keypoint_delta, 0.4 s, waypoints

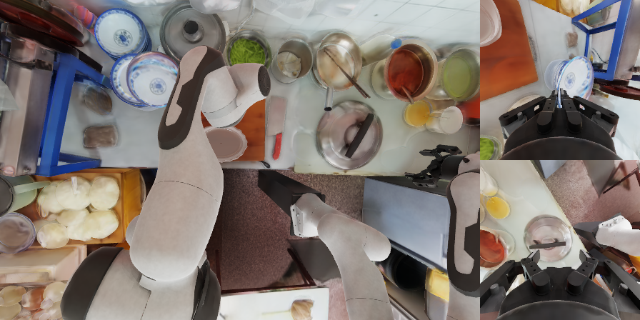R 692 619 -81, 0 100 -1, -59 -1 -80, 85. L -86 734 177, -66 74 12, -73 -67 12, 4. Camera 969, 14 99 -9, 99 -14 0

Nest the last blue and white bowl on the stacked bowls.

R500500500500500500500500500 L435499514505506501499499501
